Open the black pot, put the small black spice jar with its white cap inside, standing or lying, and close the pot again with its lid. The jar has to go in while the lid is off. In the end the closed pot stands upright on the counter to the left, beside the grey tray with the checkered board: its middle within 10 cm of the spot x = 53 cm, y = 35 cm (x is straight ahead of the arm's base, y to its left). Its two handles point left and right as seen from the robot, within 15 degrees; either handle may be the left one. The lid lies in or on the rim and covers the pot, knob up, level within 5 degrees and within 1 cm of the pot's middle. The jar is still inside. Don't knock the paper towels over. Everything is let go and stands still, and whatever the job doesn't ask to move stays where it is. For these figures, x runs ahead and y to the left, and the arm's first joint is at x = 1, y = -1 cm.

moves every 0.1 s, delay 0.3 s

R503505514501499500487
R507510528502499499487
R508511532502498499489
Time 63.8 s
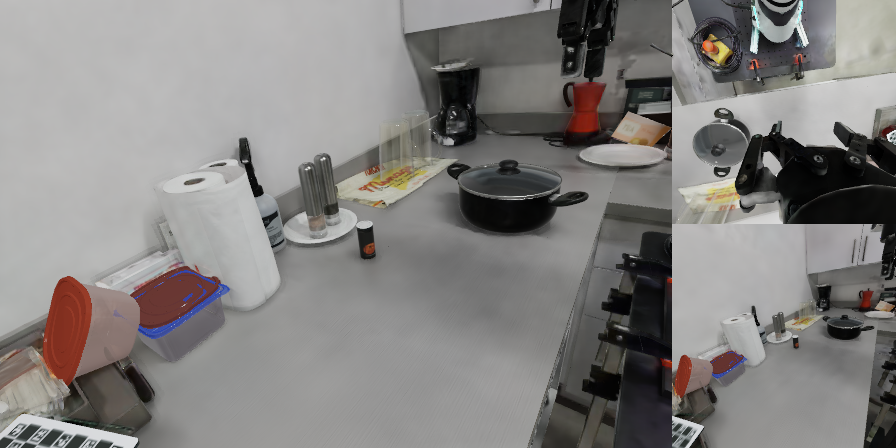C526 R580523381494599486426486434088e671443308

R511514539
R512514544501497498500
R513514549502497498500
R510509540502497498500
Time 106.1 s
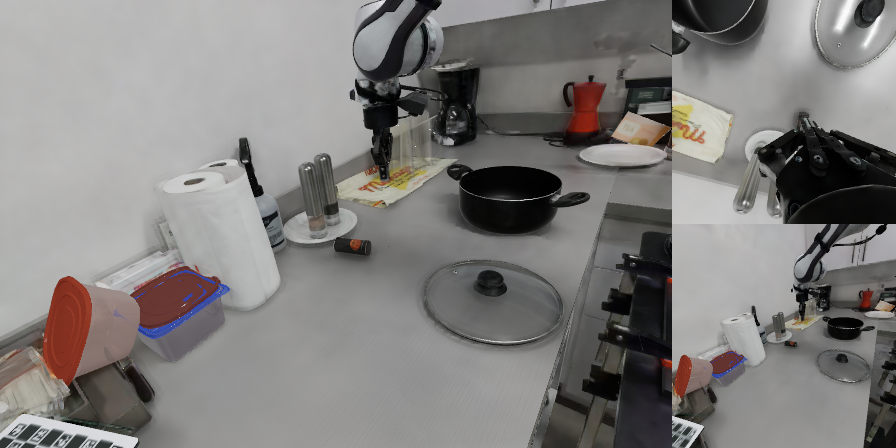C526 R518572449498600499467499406001e595458373

R448528508501506499540
R453535509501506499540
R458539510501506499532
R464539510501506499523
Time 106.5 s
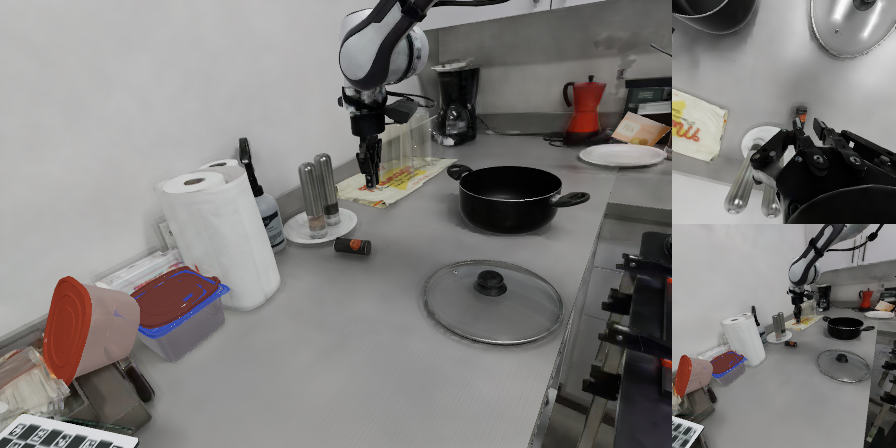C526 R509575448499600499465499407032e591463374

R471532510501505499515
R477529509501504499507
R482525507501503499500
R485522506501503499500
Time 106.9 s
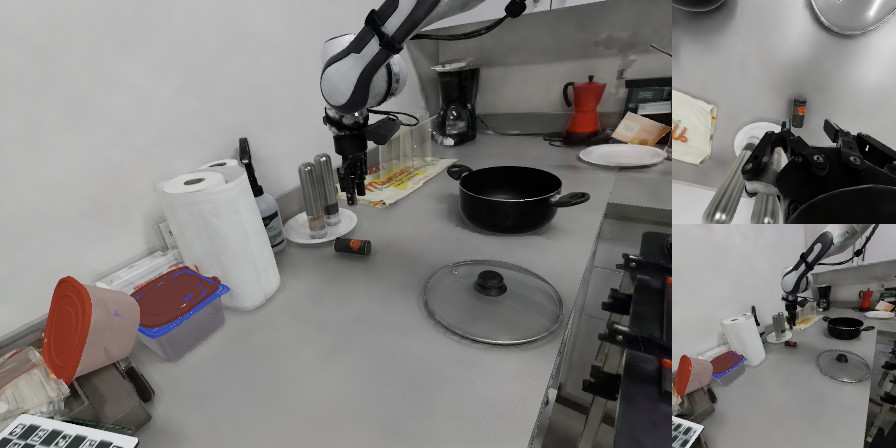C526 R500585449499600500461499408065e584472376

R487520505501503499500
R488518504
R488516504
R489516504
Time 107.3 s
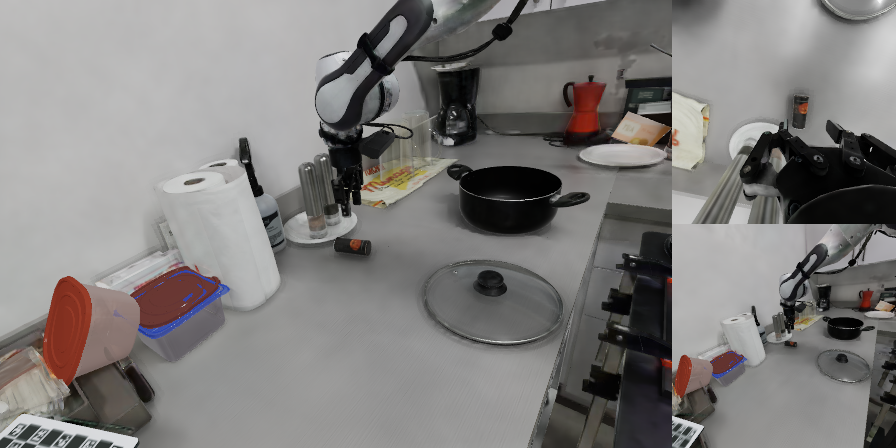C526 R497591450500600500460500408068e581479378

R489515504
R489516503
R490513503
R490510503
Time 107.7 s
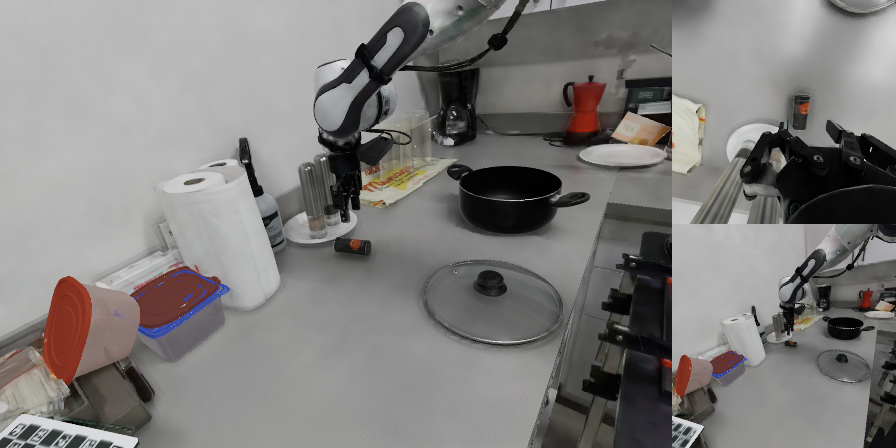C526 R496594450500600500459500409068e580482379

R491508503
R491506503
R491506503
R492506502
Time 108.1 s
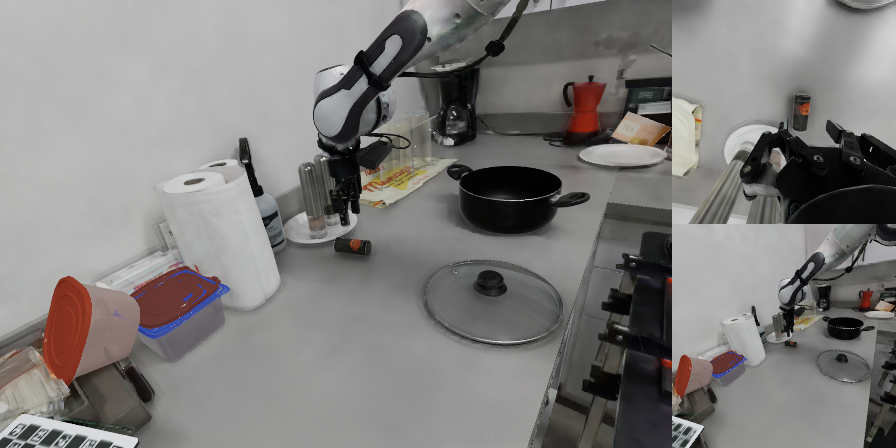C526 R495597450500600499459500409068e579484379

R493506502
R496505502
R498503502
R501500502
